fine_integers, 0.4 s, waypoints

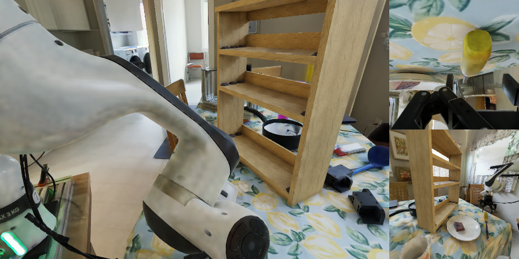R 419 -131 50, 3 80 -59, -100 3 0, 61. Camera 297 -529 490, 34 83 -43, 91 -40 -5
41917,-13056,4986,-16308,16797,8200,6084

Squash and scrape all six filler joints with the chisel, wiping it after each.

41873,-12163,2586,-16356,16827,8214,6037
